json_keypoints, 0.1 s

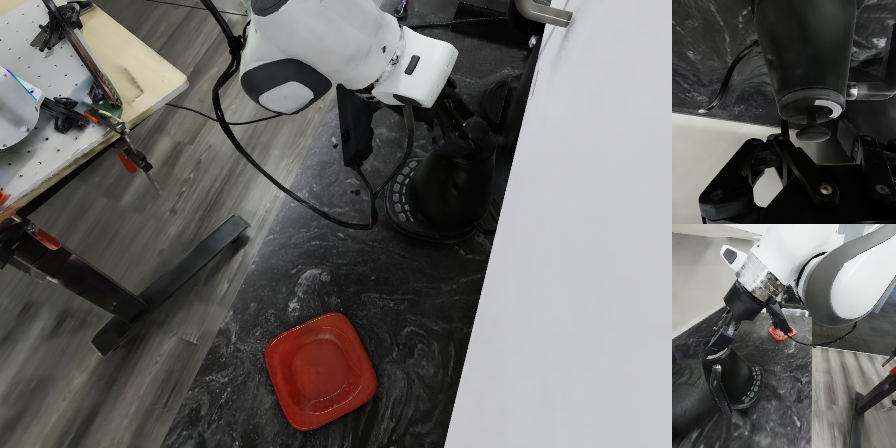R 723 439 221, 50 51 -70, -72 70 1, 56. Camera 844 22 714, -30 33 -90, 75 66 -1
{"arm": {"points": [663.4, 377.0, 305.1, 749.9, 412.2, 220.7, 695.8, 465.0, 221.2]}}

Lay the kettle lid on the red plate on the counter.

{"arm": {"points": [668.8, 381.3, 300.9, 755.3, 417.9, 217.1, 700.6, 470.2, 217.8]}}
